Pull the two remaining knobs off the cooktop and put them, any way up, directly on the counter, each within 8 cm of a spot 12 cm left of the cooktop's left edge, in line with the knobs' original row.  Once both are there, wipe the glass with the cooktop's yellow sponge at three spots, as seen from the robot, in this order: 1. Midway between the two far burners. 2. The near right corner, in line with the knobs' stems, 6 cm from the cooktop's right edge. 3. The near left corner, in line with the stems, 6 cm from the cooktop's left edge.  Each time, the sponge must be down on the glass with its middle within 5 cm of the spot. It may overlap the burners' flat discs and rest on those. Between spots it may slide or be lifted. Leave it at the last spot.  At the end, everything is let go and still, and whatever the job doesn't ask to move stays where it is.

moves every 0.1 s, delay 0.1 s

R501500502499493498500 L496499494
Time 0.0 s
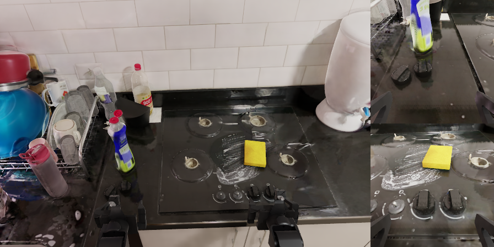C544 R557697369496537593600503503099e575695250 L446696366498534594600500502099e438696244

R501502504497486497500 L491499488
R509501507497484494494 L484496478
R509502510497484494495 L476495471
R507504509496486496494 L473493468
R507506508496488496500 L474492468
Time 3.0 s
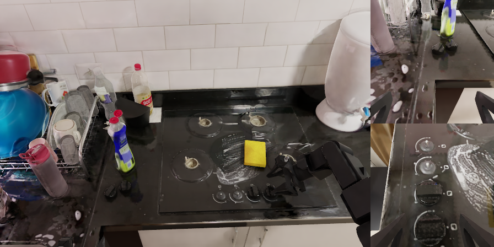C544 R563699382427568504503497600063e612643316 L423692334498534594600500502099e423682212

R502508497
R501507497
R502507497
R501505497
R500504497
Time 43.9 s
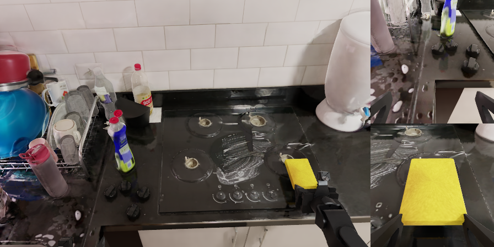C544 R596699379500545589600499501069e623667265 L423692334498534594600500502099e423682212

R519493486503499501500
R521499484
R523505487e505494484
R517508493e500500488
R520513493
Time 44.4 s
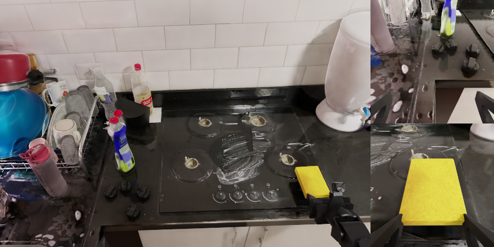C544 R603700372496542591600499504069e626663258 L423692334498534594600500502099e423682212

R516516494
R512510498
R511508500
R505507501
R499505502
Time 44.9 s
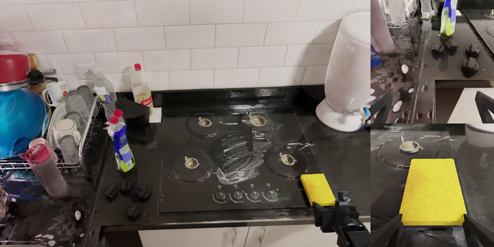C544 R607707370498543590600499503069e626663255 L423692334498534594600500502099e423682212

R494504502
R496502502
R494502502
R493501503
R490500503
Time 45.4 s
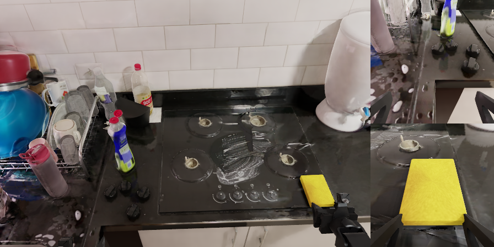C544 R606708370499542591600499502069e625664255 L423692334498534594600500502099e423682212

R489499503
R490498503
R491499503
R491499503
R492499503
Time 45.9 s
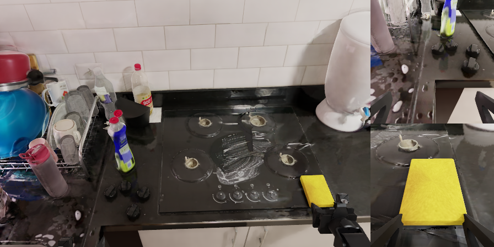C544 R606709370500542591600499501069e625665255 L423692334498534594600500502099e423682212

R492499503
R492499503
R493500502
R496500501
hold
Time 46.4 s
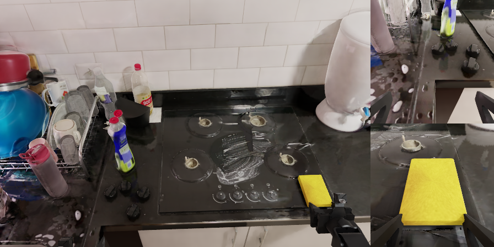C544 R604709370499542591600500502069e624666255 L423692334498534594600500502099e423682212

R493496501499500500500
R487493500497500500500
R483482500
R483471501
R481459503
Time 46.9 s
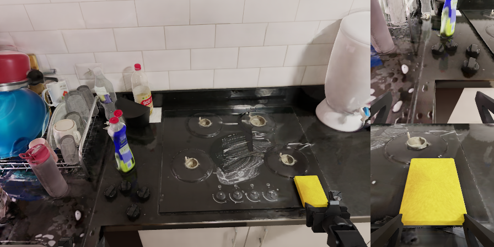C544 R598706369498548588600500502069e624666256 L423692334498534594600500502099e423682212

R480449505505500499500
R472455507506496500500
R466464509506493500500
R468474508504494500500
R468480507504494500500
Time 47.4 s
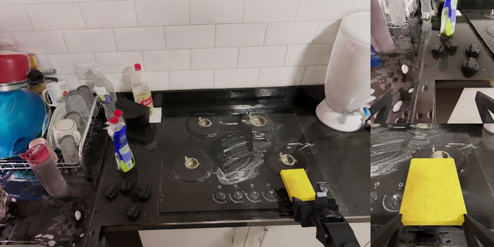C544 R583695368492548587600500509069e622668259 L423692334498534594600500502099e423682212

R468483508505494500500
R466487507504494500500e487513510
R480487507504496500500e491509506
R480487507504497502500
R478488508504496500500
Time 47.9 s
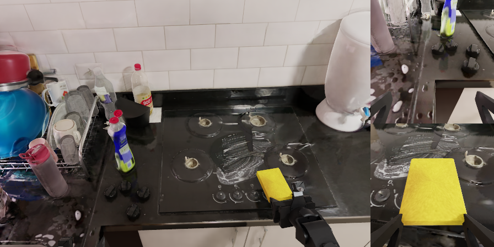C544 R567695368483548586598501519069e617673263 L423692334498534594600500502099e423682212

R469487509504494500500
R479488507504496500500
R481488507504497500500
R477489507504496500500
R467488508504494501500
